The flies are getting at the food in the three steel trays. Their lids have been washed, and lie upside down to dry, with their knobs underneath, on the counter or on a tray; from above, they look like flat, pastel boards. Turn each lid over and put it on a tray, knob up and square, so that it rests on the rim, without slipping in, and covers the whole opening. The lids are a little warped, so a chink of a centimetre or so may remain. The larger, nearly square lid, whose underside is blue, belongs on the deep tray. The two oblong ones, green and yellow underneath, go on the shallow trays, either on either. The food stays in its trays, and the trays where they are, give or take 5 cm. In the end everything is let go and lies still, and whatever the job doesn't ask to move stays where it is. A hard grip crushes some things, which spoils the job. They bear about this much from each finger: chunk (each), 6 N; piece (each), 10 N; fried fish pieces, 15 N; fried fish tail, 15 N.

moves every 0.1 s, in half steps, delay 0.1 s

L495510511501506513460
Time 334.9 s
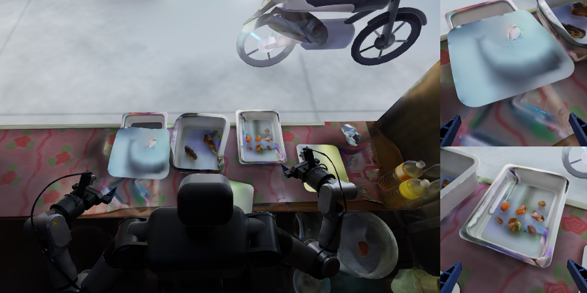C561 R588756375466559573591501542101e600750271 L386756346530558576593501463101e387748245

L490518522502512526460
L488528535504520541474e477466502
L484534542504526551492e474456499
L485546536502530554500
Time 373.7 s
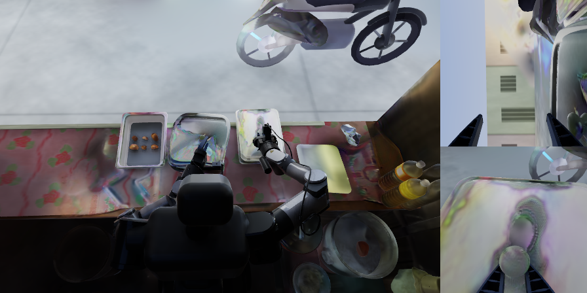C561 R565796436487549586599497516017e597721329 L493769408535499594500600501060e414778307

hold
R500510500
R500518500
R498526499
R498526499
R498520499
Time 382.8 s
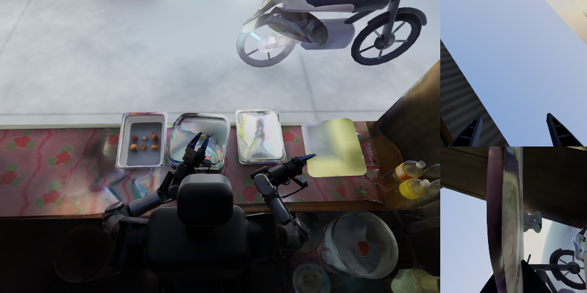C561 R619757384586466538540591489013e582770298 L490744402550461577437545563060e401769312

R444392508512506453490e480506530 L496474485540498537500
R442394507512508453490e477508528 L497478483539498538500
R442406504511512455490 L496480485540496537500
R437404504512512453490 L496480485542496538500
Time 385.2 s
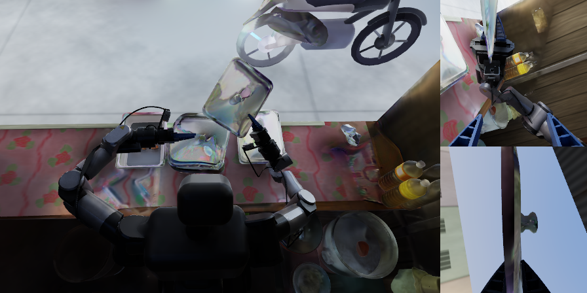C561 R537745429441455567517412456012e589752321 L480732393598516515521414453060e380714327

R427572530479502464490 L488510557549496538500e513484516
R423566518480498469490 L490510565549496535500
R417554505481494475490 L489524574546496539500
R416546496482492480490 L487538583544496539500
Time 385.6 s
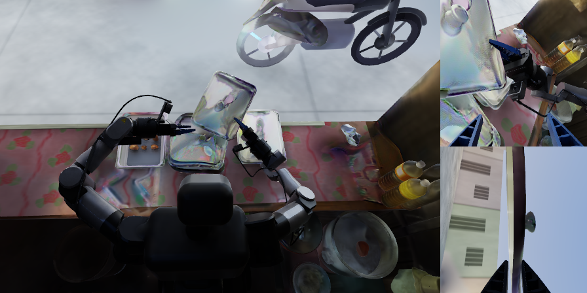C561 R524760433434480573495405470012e589751323 L477735404591534526542441431060e383710330

R414530488482490488490 L485550586541494540500
R415524483480490491490e495482521 L482558587538494540500
R421512481482490495490 L483556578532496538500
R431506480484492499490 L485552569528496533500
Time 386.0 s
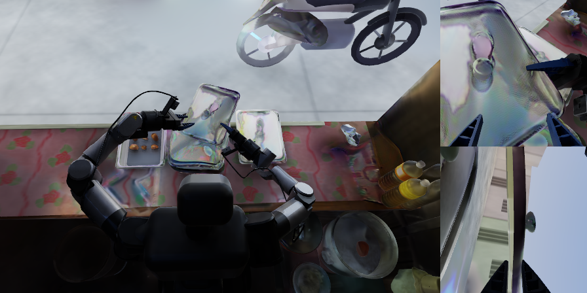C561 R508768431429499570485402483012e588748326 L473746423577549541557478421060e389708336

R448500484487494501490 L488538550522498525500e521512519
R458498486492494502490 L491528535515500517500e515514513
R477494494 L498512518507500507500
R489494498 L501504506
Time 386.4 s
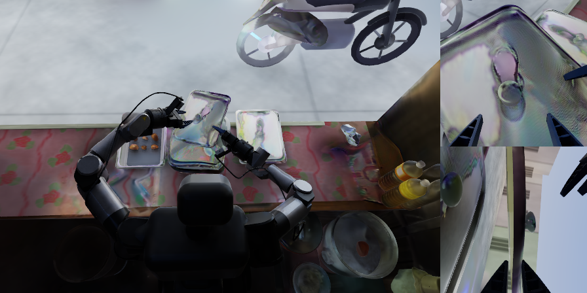C561 R499770428426506567484402490012e587747328 L470753432567555550560499420060e394709340

R494494498
R494494498
R494494501
R494494501
R497494501
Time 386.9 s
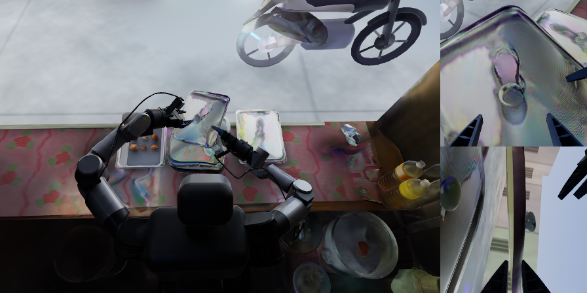C561 R498770428426505567485402491012e587747329 L470754433567555550560500420060e394709340

R497496501
R497496501
R500496500
hold
hold
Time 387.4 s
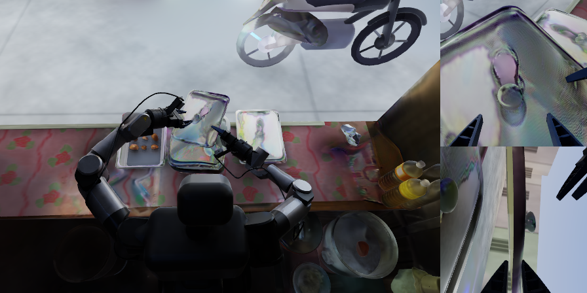C561 R498770428426505567485402491012e587747329 L470754433567555550560500420060e394709340

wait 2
L509520508502500494500
L517540518502500487500
L522558522498498482500
L525558527500496478500
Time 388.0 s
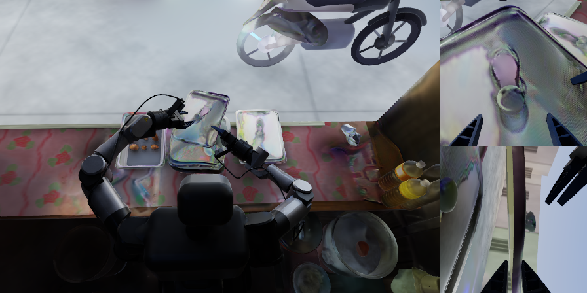C561 R498770428426505567485402491012e587747329 L473760436571549551560496420060e397717342

L526546522500498483500
L524532518498500489500
L522516517
L522514515
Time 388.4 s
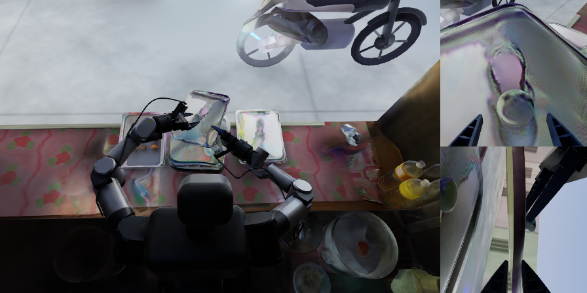C561 R498770428426505567485402491012e587747329 L478767440574543551560492420060e402726344

L513504506500500500460
L506498499500500500460
L500500500500500500460
L497502501500500500473
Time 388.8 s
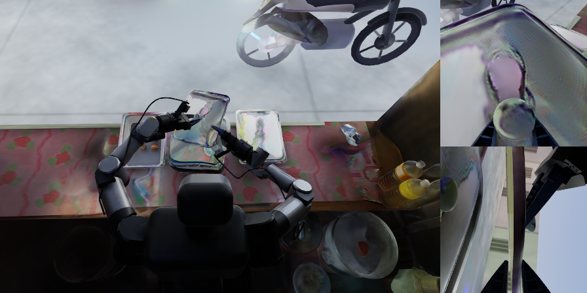C561 R498770428426505567485402491012e587747329 L480768441574543551560491420024e405727345

L497502501500500500477
L497500501500500500477
L498500499498500499477
hold
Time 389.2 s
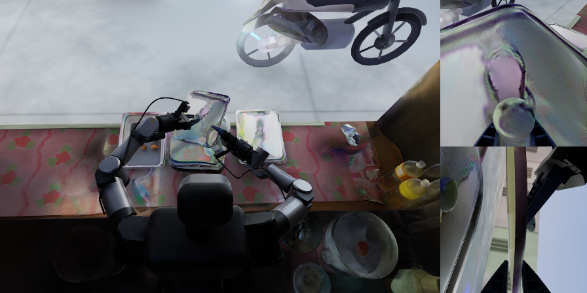C561 R498770428426505567485402491012e587747329 L480768441575543551560491420024e405727346

hold
hold
hold
R500500500500500500517
R500500500500500500517
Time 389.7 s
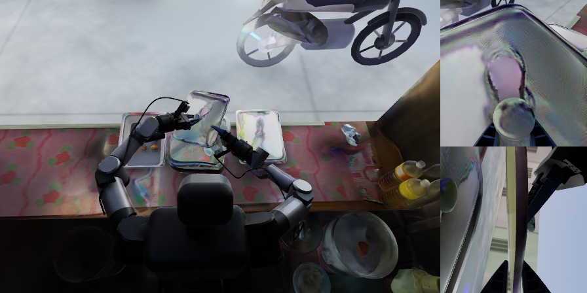C561 R498769428426504567486401491014e587747329 L480769441575543551560491420023e405727345

R502506501498500499512 L502498501502500501479
R502510501 L503494502503500499479
R502508501 L502494501503500499479
R503506499 L502494501
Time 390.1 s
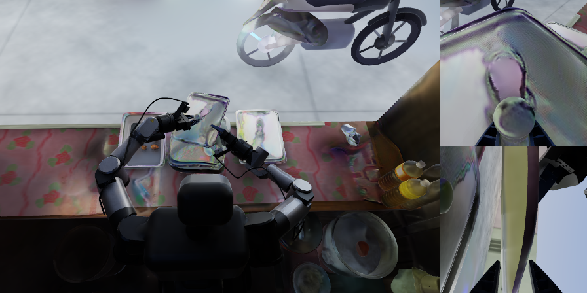C561 R498769428425504567486401490027e587747329 L480769441575543551560491420022e405728345

R503504499
R517502485500500500533
R533502469500500500533
R547500459499502502519
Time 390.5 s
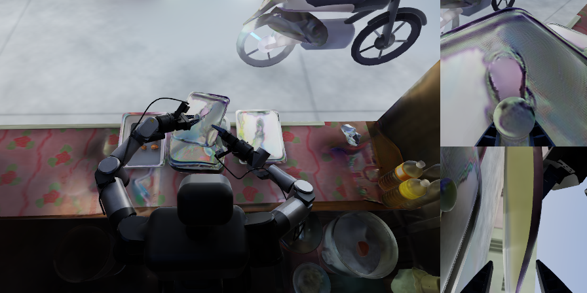C561 R501769425425504566485402490057e590746326 L480769441575543551560491420022e405727345

R552500455
R548500460
R542500466
R531500472 L476508496498502506490
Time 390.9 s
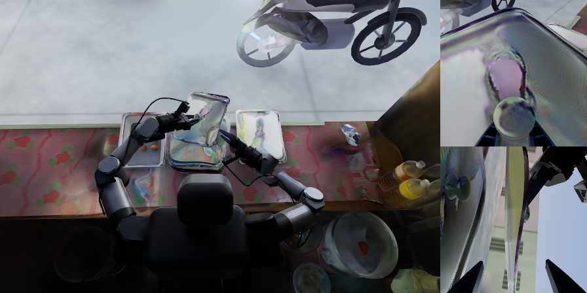C561 R510768417426504567486401491060e597744318 L480769441575542551560491420022e404727345

R523502480 L452516492497502515490
R511500491e511486495 L416524489495500521490
R504500498e504490501 L400528481494500523490
L385524485495496518490
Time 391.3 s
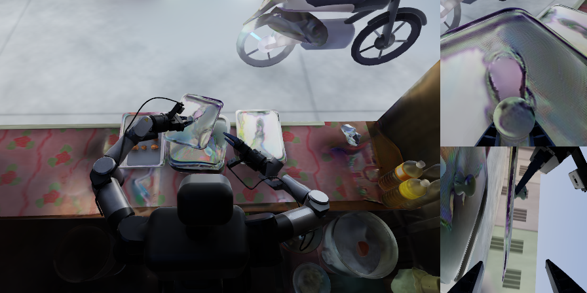C561 R514769414426504567486401491060e599742316 L465772439569553550560497420022e399724342

L382520486495492511490
L379514486496486502490
L379508486498484499490
L379512483498482499490e449514451
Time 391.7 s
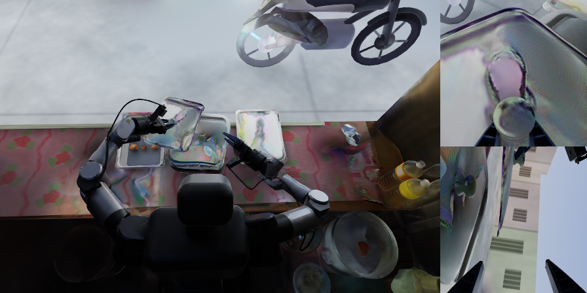C561 R513769414426504567486401491060e599741316 L443774437563557553565499424022e390722336

L380514482498482499490e454516450
L382516478498480499490
L381516476498478499490
L394540472500480500490
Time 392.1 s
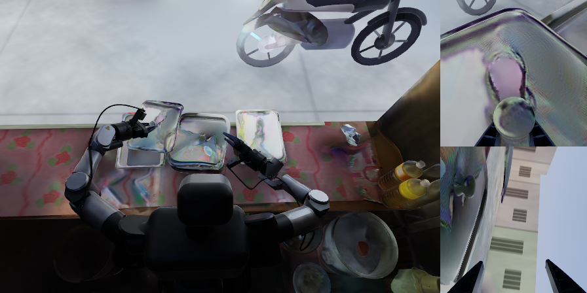C561 R513769414426504567486401491060e599741316 L418776433555556562575499434022e381724327

L405562472500480500490
L439580473498484499490
L463578480500486500490
L483564482500490500490
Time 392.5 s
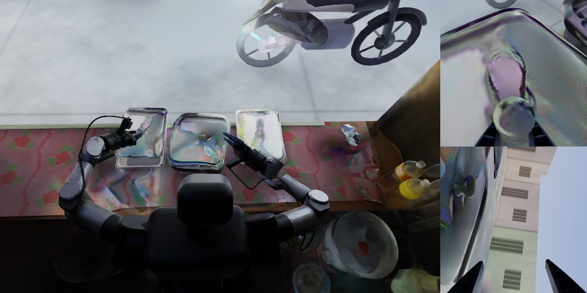C561 R513769414426504567486401491060e599741316 L401790428545556570584500445022e376729319

L490550483500494500490e500534483
L496526492e501524491
L501510496
hold
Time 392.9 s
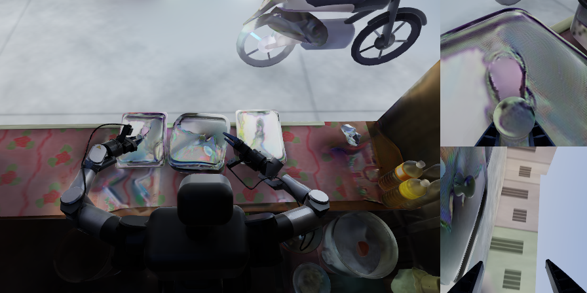C561 R513769414426504567486401491060e599741316 L400796426543556571585501447022e376733316

hold
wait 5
L499508502503500499490
L499516502507500500490
L500524500506500502490
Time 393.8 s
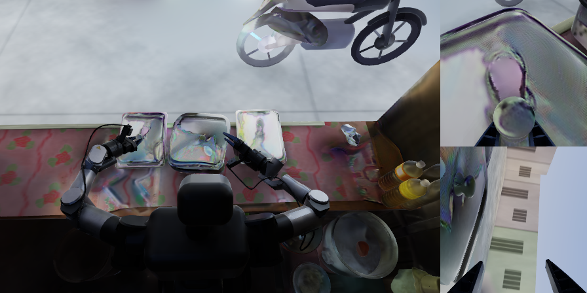C561 R513769414426504567486401491060e599741316 L399797427543554572585502447022e376735316

L500524500
L502516501
L502510501
L502504501503502499523
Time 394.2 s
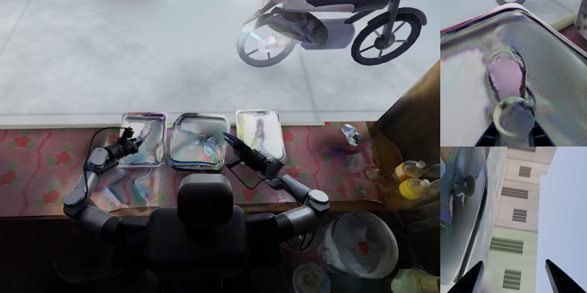C561 R513769414426504567486401491060e599741316 L399801427543553573585503448022e377738316

L501502498501502498523
L501504498498500499518
L502508497
L503508495
